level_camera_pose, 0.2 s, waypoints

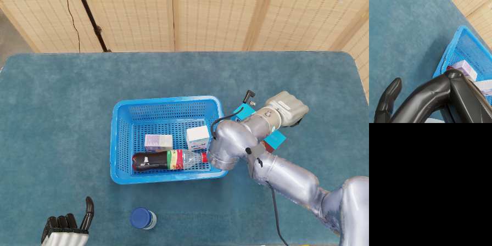R 239 650 287, -27 91 32, 73 -2 68, 82, tips -39 79 126, -49 146 130, -45 78 79, -57 79 65, -69 78 49. L -262 649 44, 4 65 76, 70 -56 44, 84, tips 19 77 132, 33 148 137, 36 77 86, 48 79 70, 62 79 57. Camera 842, 0 92 39, 100 0 0
R560663322473591532573498568082t500500500i500500500m500500500r500500500l500500500 L434662261504565576570444544084t500500500i500500500m500500500r500500500l500500500

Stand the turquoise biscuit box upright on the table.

R558663323474592529572499569089t500501499 L434662261504565576570444544090t500501500
